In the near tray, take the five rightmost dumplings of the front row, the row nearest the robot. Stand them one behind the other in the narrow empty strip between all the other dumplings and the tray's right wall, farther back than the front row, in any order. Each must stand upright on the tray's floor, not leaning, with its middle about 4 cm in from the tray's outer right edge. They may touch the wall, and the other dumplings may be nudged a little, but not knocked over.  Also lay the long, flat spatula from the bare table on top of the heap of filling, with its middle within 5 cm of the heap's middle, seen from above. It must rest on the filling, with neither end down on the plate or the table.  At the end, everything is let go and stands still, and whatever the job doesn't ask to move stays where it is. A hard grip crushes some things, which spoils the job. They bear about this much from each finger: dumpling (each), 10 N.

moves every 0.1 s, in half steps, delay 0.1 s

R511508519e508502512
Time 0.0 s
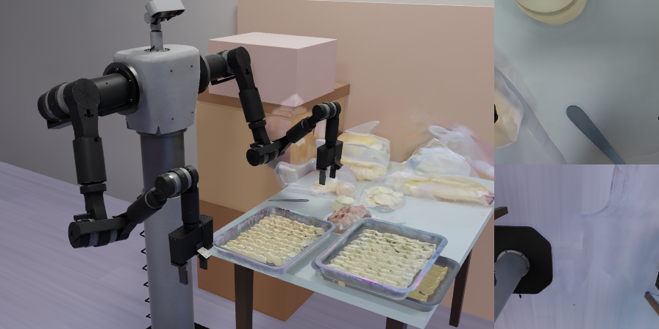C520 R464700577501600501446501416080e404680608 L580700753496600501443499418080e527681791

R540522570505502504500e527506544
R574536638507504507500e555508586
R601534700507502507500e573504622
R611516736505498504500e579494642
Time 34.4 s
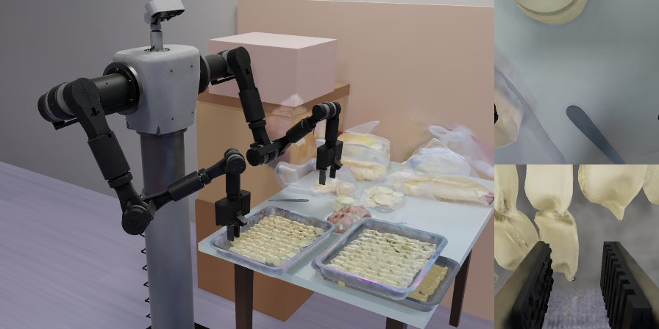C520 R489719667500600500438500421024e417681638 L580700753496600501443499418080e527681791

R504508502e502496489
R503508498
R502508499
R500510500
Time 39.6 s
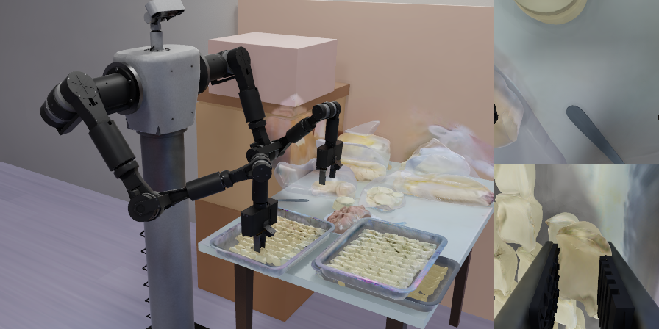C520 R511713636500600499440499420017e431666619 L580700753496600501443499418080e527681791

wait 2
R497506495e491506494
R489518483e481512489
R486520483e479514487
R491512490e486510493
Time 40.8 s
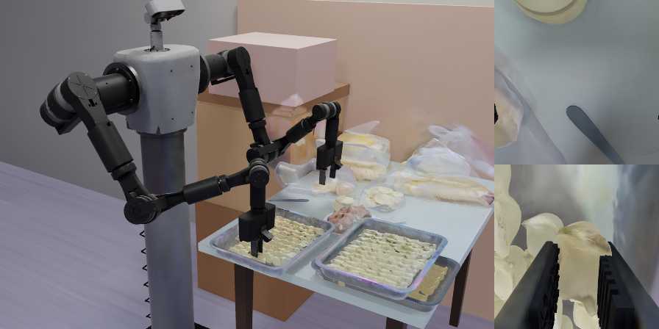C520 R508716634499600499440499420017e428667617 L580700753496600501443499418080e527681791

R496518493
R498522497
R497522499
R497512499
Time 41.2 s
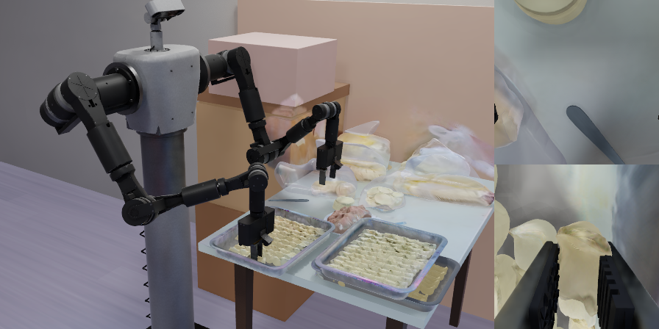C520 R508720633500600500440500420017e427668617 L580700753496600501443499418080e527681791

R502504506
R508502512
R509502510
R508500512
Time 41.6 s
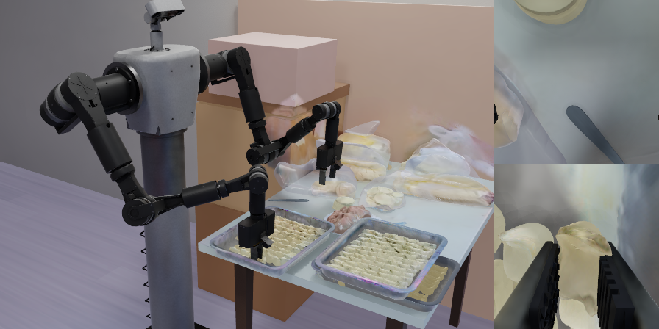C520 R508721634499600500440499420017e427669618 L580700753496600501443499418080e527681791

R508500512
R504500507
R499500498
R496500493
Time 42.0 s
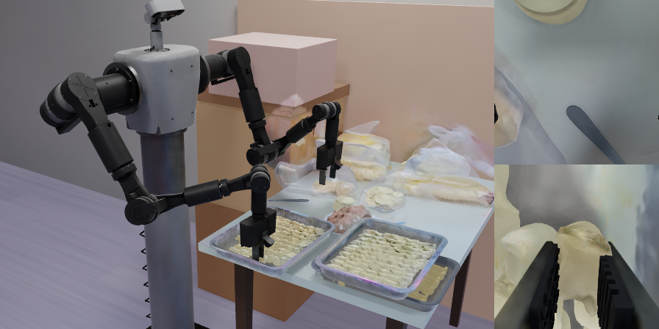C520 R510721636499600500440499420017e428668619 L580700753496600501443499418080e527681791

R496502493
R496502493
R496502493
R496502493
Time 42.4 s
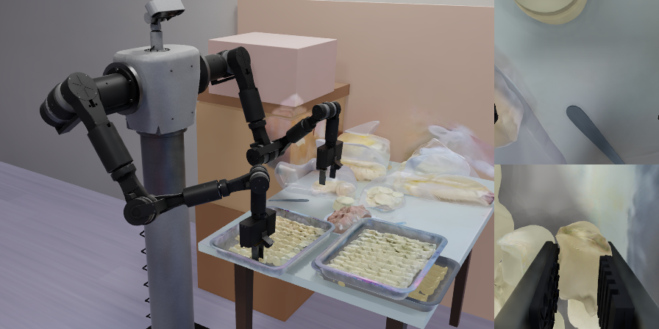C520 R509721635500600499440499420017e427668619 L580700753496600501443499418080e527681791

R497502495
R498502497
hold
R499504498
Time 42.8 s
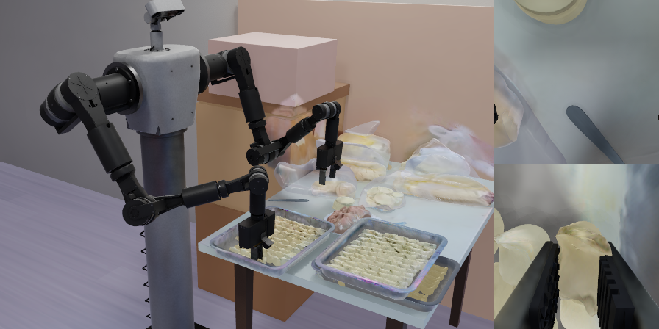C520 R508722634499600499440499420017e427669618 L580700753496600501443499418080e527681791

R500504500
R500506500
R500506500
R500504500
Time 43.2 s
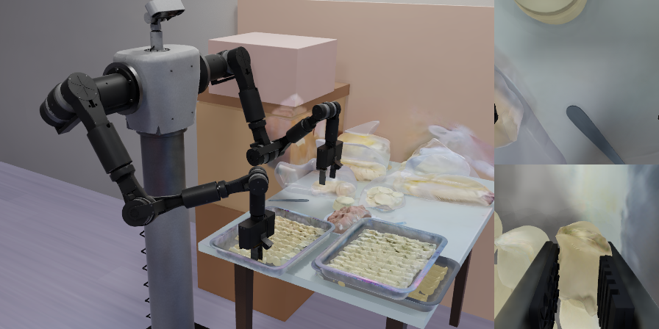C520 R509722634500600499440499420017e427669618 L580700753496600501443499418080e527681791

R499504498
R499506498
R500506500
R500504500
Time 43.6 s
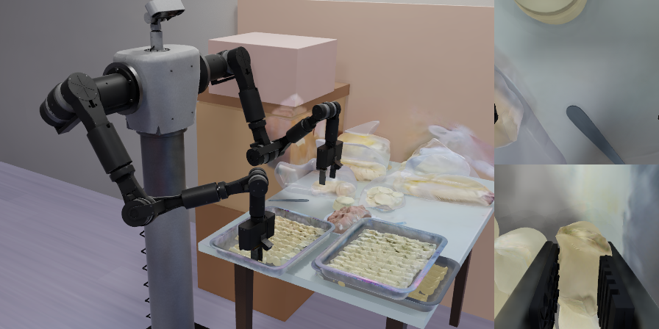C520 R509723634500600499440499420017e426669618 L580700753496600501443499418080e527681791

hold
hold
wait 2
R500500500502500499508
R500500500502500499508
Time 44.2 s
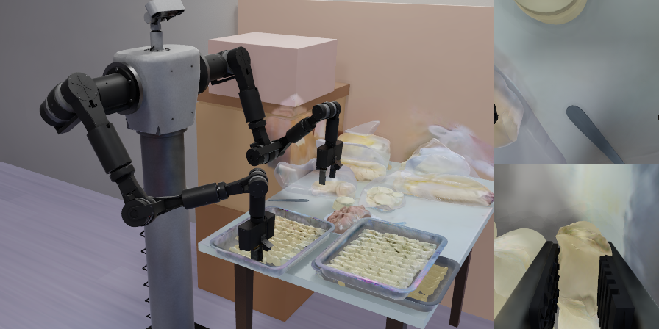C520 R508724634500600500440499420018e426669618 L580700753496600501443499418080e527681791

hold
hold
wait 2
R500488500
R500476500
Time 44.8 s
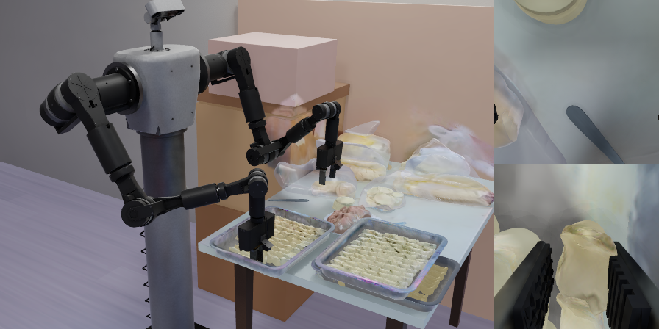C520 R508723634500600500440500420024e426669618 L580700753496600501443499418080e527681791

R502470499
R502474499
R503474501
R503472501
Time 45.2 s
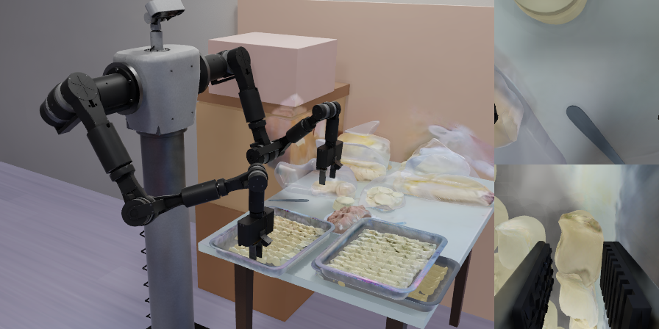C520 R508719634499600500440499420024e427668617 L580700753496600501443499418080e527681791

R503470501
R502470499
R502470499
R503474501
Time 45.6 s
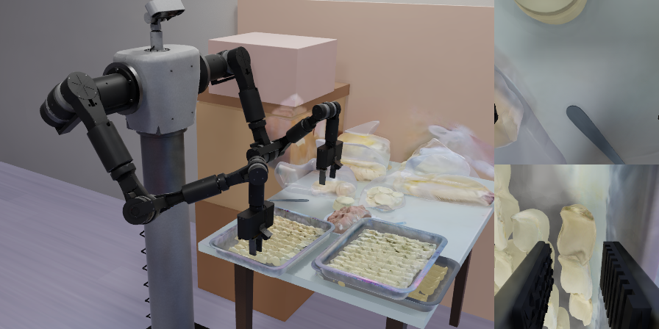C520 R507713634499600500440499420024e428667617 L580700753496600501443499418080e527681791

R503486501
R502496499
hold
hold
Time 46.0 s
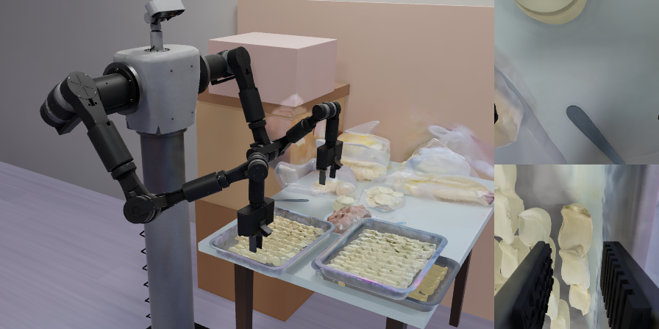C520 R508711634499600500440499420024e428668619 L580700753496600501443499418080e527681791

R482506548498496501500e494514523
R437514653498488501500e478544575
R399508732500482500500e462564615
R408498700503484498500e466550603
R455494598506490498500e483522550
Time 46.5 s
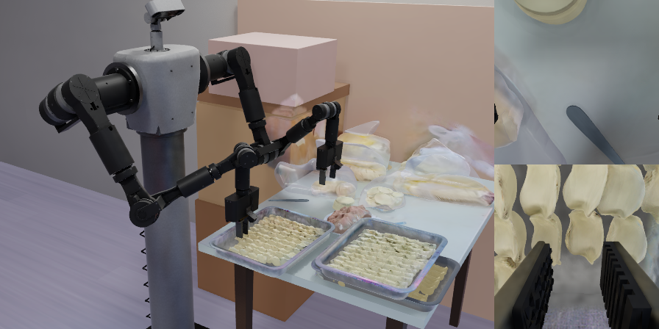C520 R494711664500600499446499416024e425674629 L580700753496600501443499418080e527681791

R490498524
hold
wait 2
R503510505e499502506
R509524513e498502511
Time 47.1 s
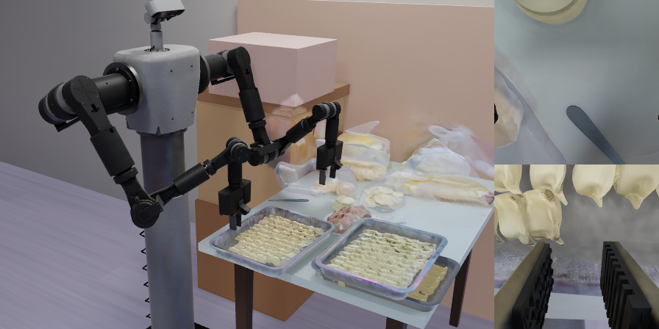C520 R491711671500600500448500414024e423676635 L580700753496600501443499418080e527681791

R508526516e499502513
R504514509e500502507
R499504503
hold
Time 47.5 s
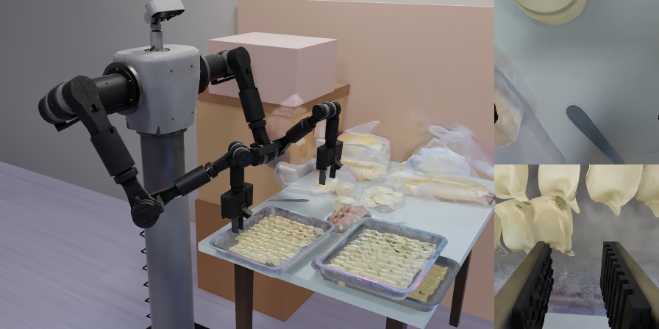C520 R493714673500600501448501415024e423676636 L580700753496600501443499418080e527681791

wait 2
R504510499
R510516501500498500500
R509518499
R509516499498498501500
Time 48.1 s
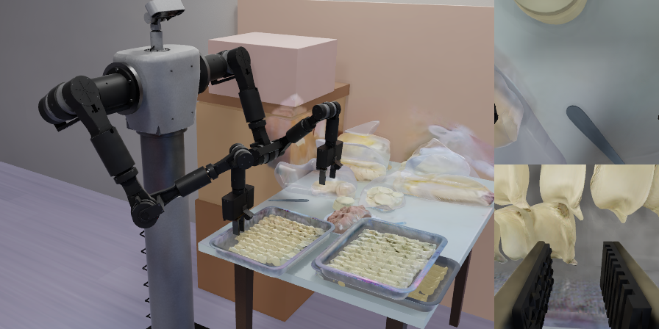C520 R494717673500600501449501414024e423676637 L580700753496600501443499418080e527681791

R509514499
R509512499500496500500e505494487
R507512500e506494484
R505508497
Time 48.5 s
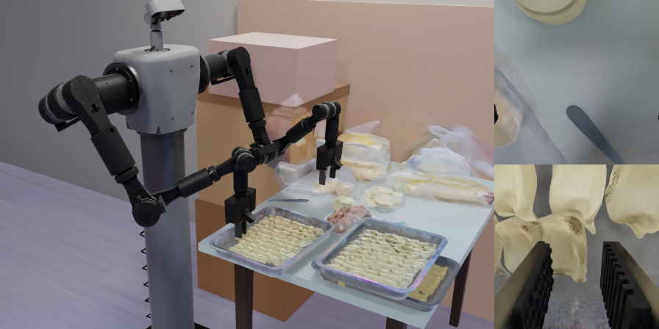C520 R496720674500600501451500413024e424676636 L580700753496600501443499418080e527681791

R503508498
R502508499
R500510500
R499508503
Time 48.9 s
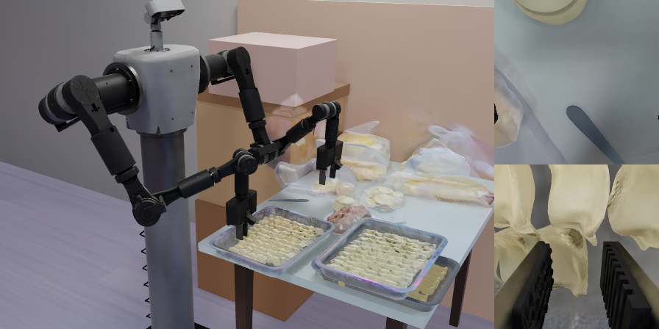C520 R496721673500600500451500413024e424675635 L580700753496600501443499418080e527681791

R501504504
R503502505e506494491
R503500505e508492490
R502500503
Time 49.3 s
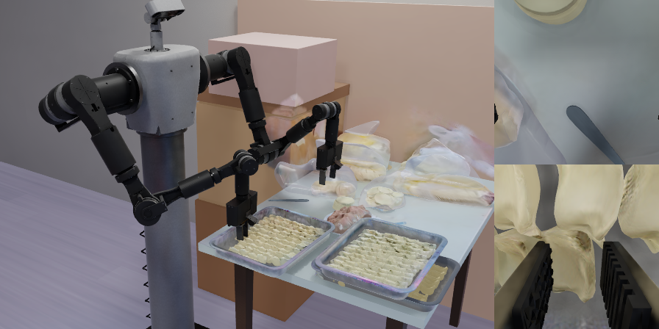C520 R497722674500600500451500413024e424675635 L580700753496600501443499418080e527681791

R502500503
R502500503
R502500503
R502502503
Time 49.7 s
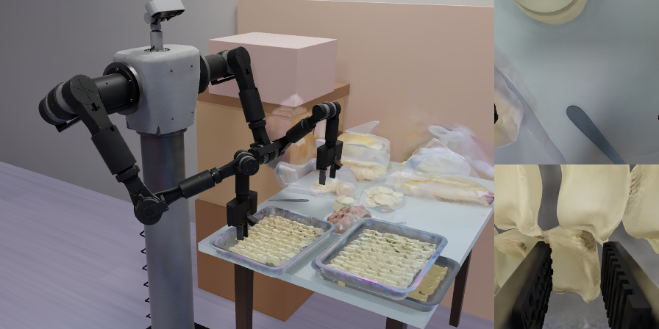C520 R497722675500600500451500413024e425674635 L580700753496600501443499418080e527681791

R502502503
R501504502e504496488
R500506500e503494486
R501504497
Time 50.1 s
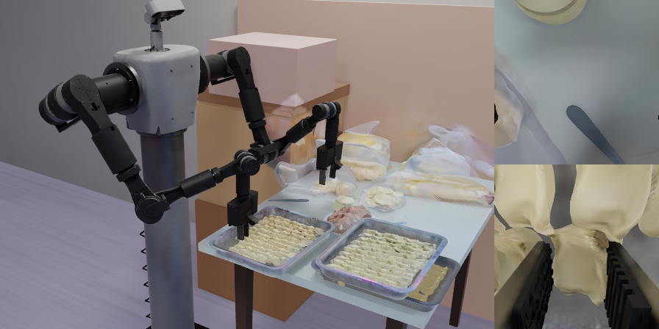C520 R497723676500600500451500413024e426674635 L580700753496600501443499418080e527681791

R499504498
R500504500
R500506500
hold
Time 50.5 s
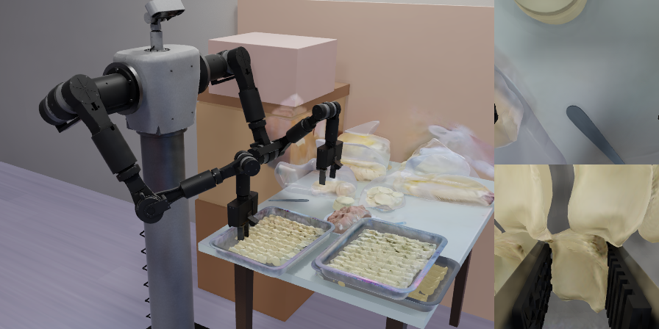C520 R498724675500600500451500413024e426674634 L580700753496600501443499418080e527681791

hold
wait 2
R500500500500500500495
R500500500500500500495
R500500500500500500495
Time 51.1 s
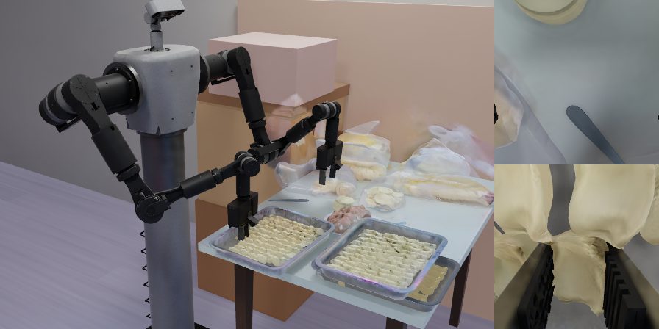C520 R498724675500600500451500413020e426674634 L580700753496600501443499418080e527681791

R500500500500500500495
R500500500500500500495
hold
hold
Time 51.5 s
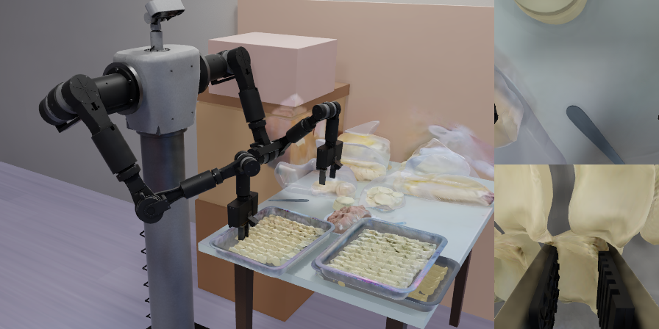C520 R498724675500600500451500413017e426674634 L580700753496600501443499418080e527681791

hold
R500488500
R500476500
R500470500
R503470501
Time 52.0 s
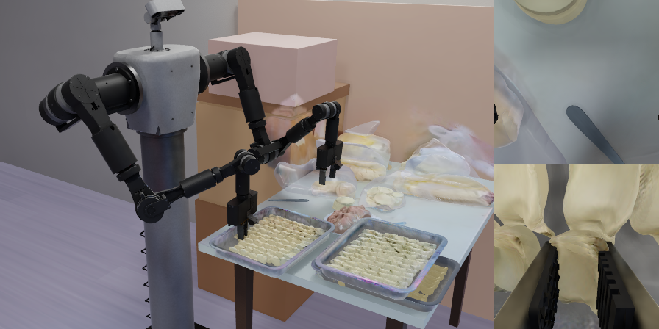C520 R497721675499600500451499413017e427673634 L580700753496600501443499418080e527681791

R503470501
R503470501
R503470501
R502470499e514484486
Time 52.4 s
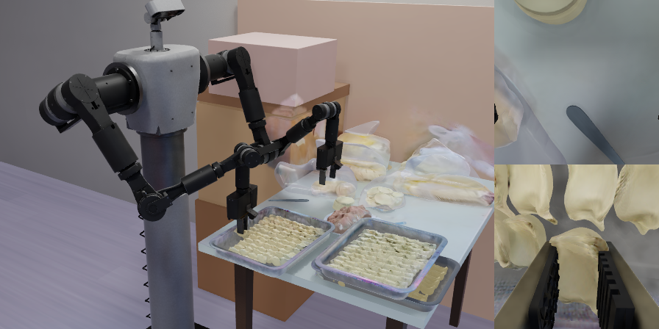C520 R497716675499600500451499413017e428672633 L580700753496600501443499418080e527681791

R502470499e516484484
R505480497
R503494498
R500498500
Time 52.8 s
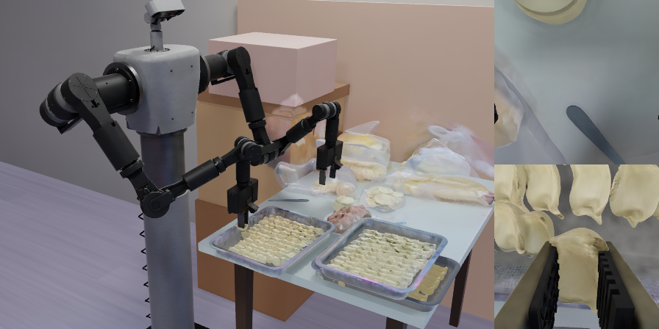C520 R497711675500600500451500413017e431669631 L580700753496600501443499418080e527681791

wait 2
R514504478e502494489
R546514418498506501500e512480461
R576518348497514502500e520462429
R588510305498518501500e521448413
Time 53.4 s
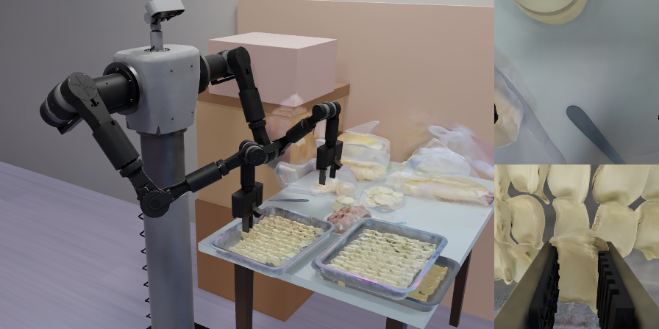C520 R506714660499600500448499415017e432666625 L580700753496600501443499418080e527681791

R577498310499520498500e517448418
R548492364499514498500e510462443
R519494439500506500500e504482473
R504498485
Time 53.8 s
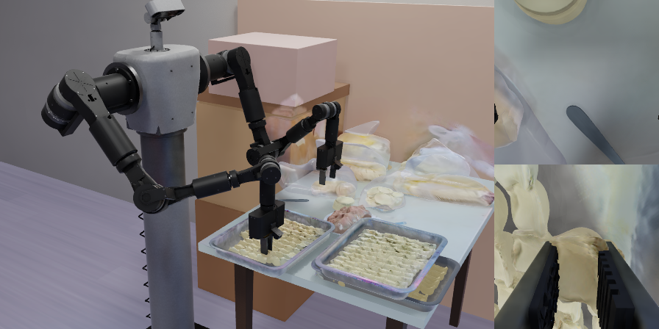C520 R516713633500600499440499420017e435659613 L580700753496600501443499418080e527681791

hold
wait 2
R497506495e492504496
R490518485e483510490
R486520483e482512488
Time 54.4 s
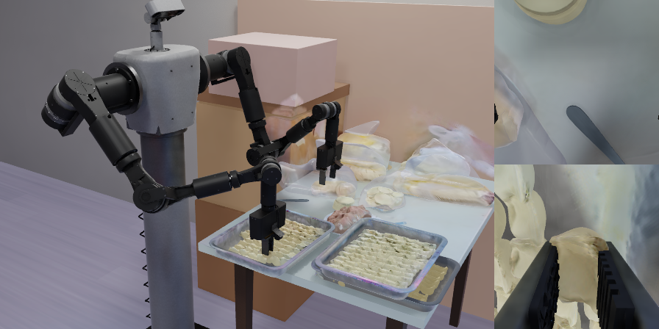C520 R517714632500600500440500420017e435658612 L580700753496600501443499418080e527681791

R489512488e487508492
R498504497
hold
hold
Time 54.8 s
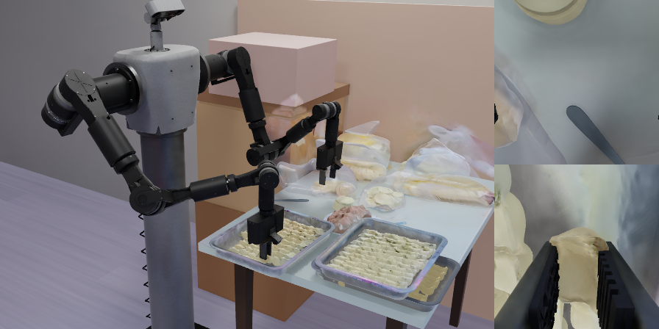C520 R515716630500600500440500420017e433659611 L580700753496600501443499418080e527681791

hold
R499506498
R498512497
R496514498
R496514498
R497512499
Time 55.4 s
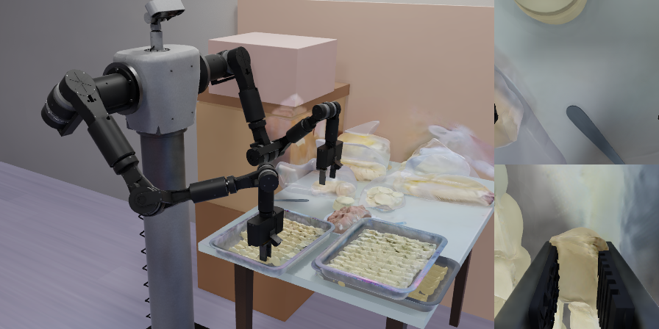C520 R515718630500600500440500420017e433660611 L580700753496600501443499418080e527681791

R497510499
R499510498
R499510498
R499506498
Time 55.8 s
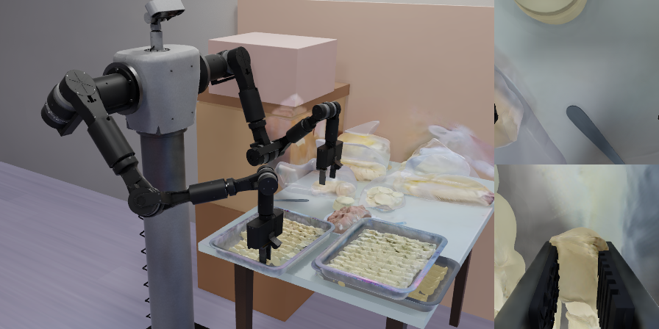C520 R515720630500600500440500420017e432661611 L580700753496600501443499418080e527681791

R499506498
R499506498
R498506501
R498506501
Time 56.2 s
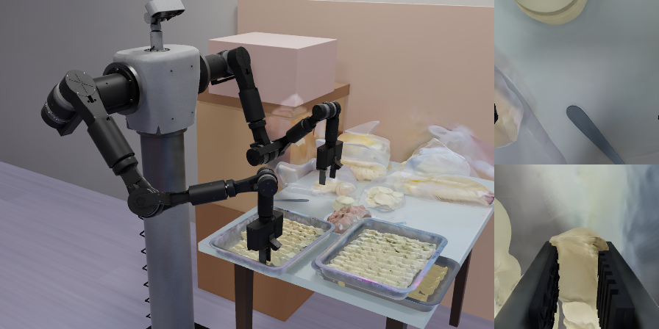C520 R515721630500600500440500420017e432661611 L580700753496600501443499418080e527681791

R500506500
R500506500
R500506500
R499504498
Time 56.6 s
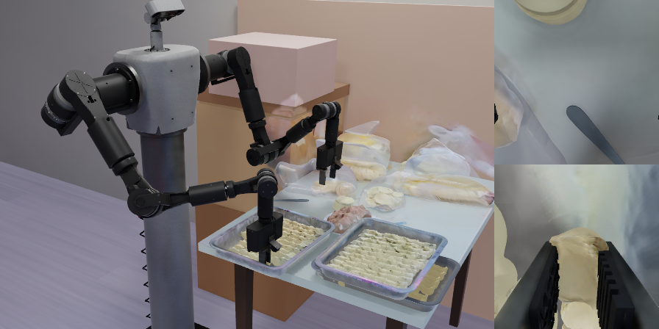C520 R515722630500600500440500420017e432661611 L580700753496600501443499418080e527681791

R497504499
R498506501
R500506500
R500504500
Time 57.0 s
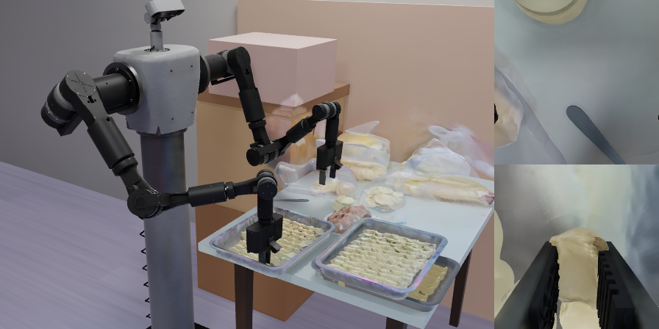C520 R515723630500600500440500420017e431661612 L580700753496600501443499418080e527681791

R500504500
hold
hold
hold
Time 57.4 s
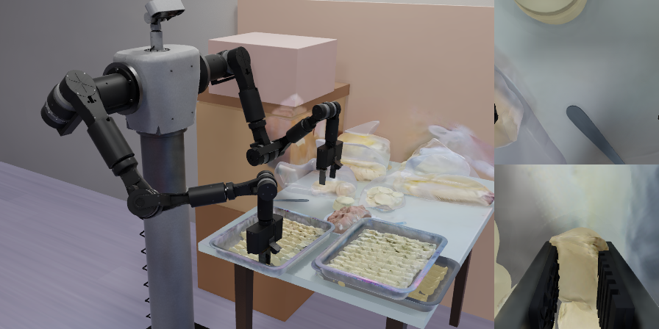C520 R515723629500600500440500420017e431662612 L580700753496600501443499418080e527681791

hold
R500500500500500500508
R500500500500500500508
hold
hold
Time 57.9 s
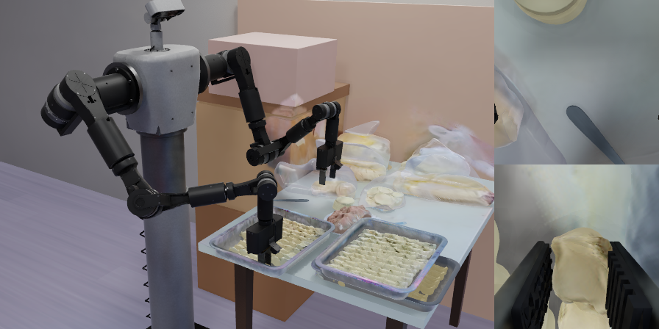C520 R515723629500600500440500420024e431662612 L580700753496600501443499418080e527681791

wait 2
R500488500
R500476500
R500470500
R502474499
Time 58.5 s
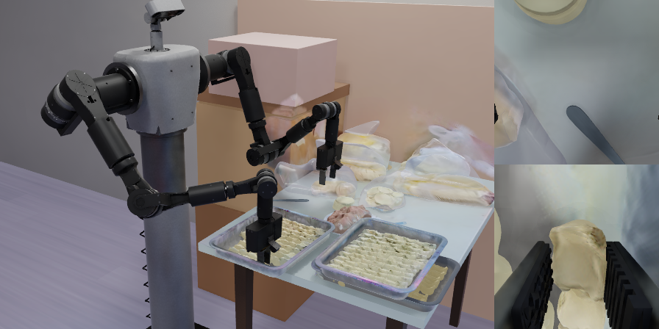C520 R514721630499600500440499420024e431661611 L580700753496600501443499418080e527681791

R502474499
R502472499
R502470499
R502470499
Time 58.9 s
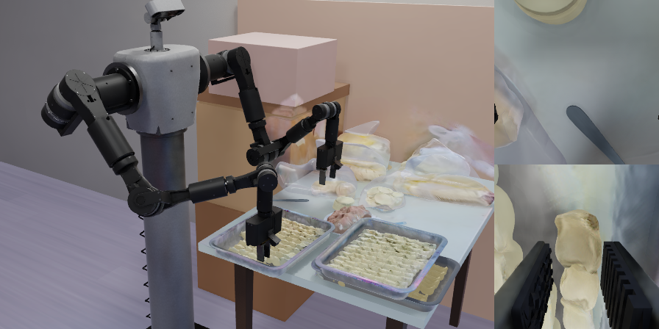C520 R514715630499600500441499420024e432660610 L580700753496600501443499418080e527681791

R503470498
R503474498
R502484499
R500494500
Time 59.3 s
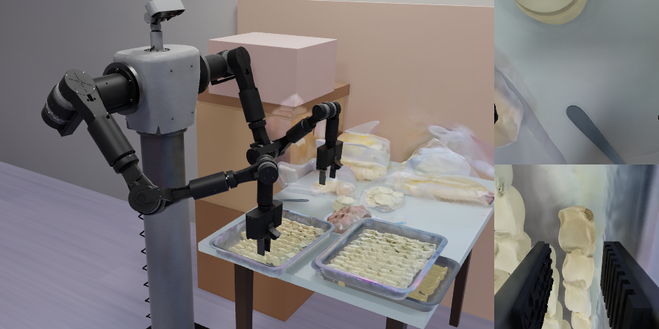C520 R514711630499600500441499420024e433658610 L580700753496600501443499418080e527681791

R500500500
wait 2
R491504530e497510514
R463514607498498501500e492534546
R430518687498494504500e485554585
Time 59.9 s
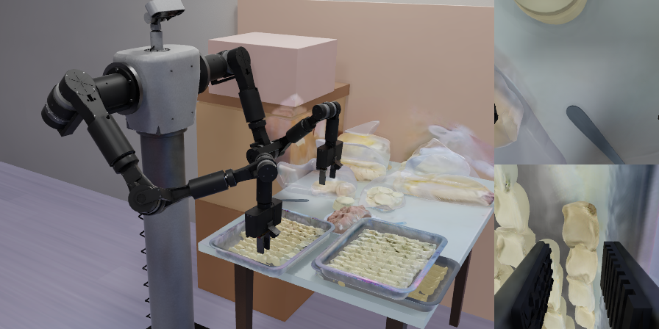C520 R511711637499600498439498421024e432661614 L580700753496600501443499418080e527681791

R409510726501492502500e481562607
R408494711505494497500e476554603
R433488644505496497500e480536571
R470494563e492514532
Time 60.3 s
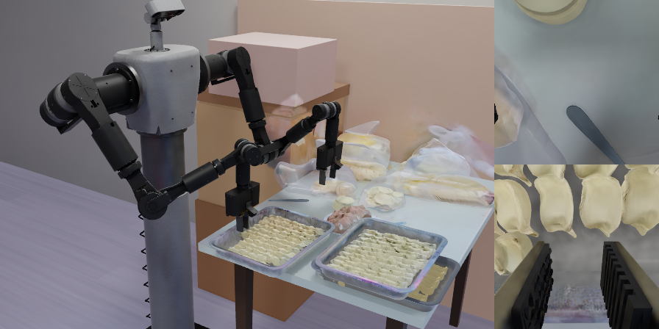C520 R495711673499600499442499419024e430670629 L580700753496600501443499418080e527681791

R496498515
hold
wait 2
R503510505e498502504
R509524513e498504511
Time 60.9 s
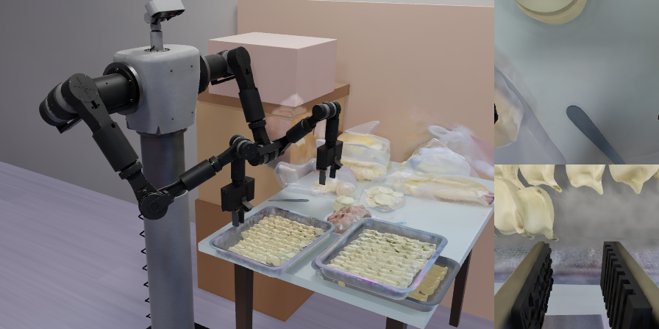C520 R493711678500600500442500418024e429671633 L580700753496600501443499418080e527681791

R508528516e499504513
R502514511e500502507
R501504504
hold
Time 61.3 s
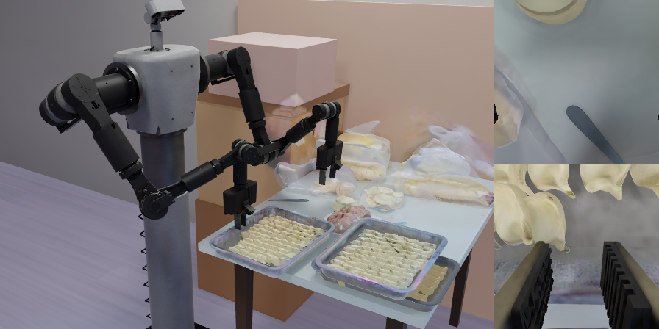C520 R495715680500600500442500419024e429671634 L580700753496600501443499418080e527681791

hold
hold
R506508498500494500500
R512516497499490498500
R512518497500492500500
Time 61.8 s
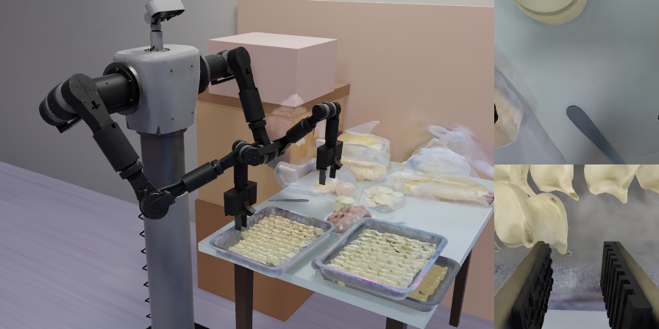C520 R496716680500600500444500417024e429671634 L580700753496600501443499418080e527681791

R511516498500492500500
R512514497500492500500
R511512498500492500500
R509512499500494500500e509488489
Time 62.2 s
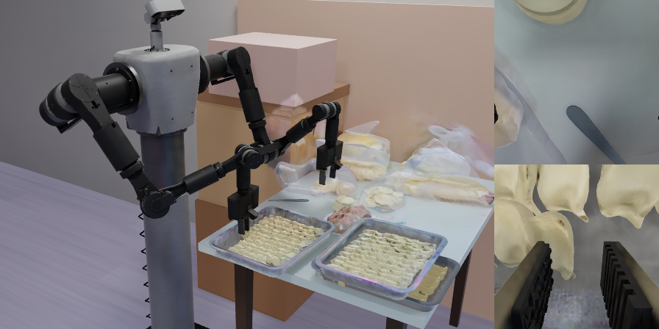C520 R498719679500600500449500414024e430671633 L580700753496600501443499418080e527681791

R504508499e508490487
R504508495
R502510499
R501510502
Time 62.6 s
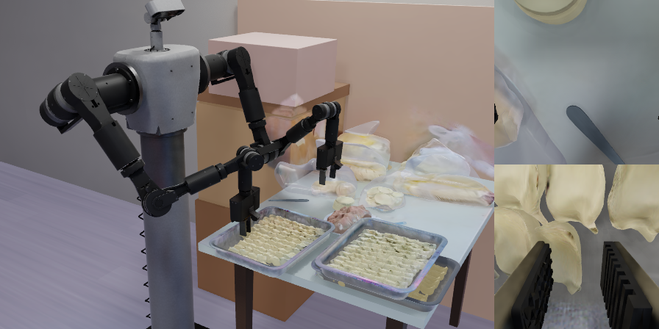C520 R500721680501600501451501413024e431669632 L580700753496600501443499418080e527681791

R500506500
R502502503
R503502505
R503502508
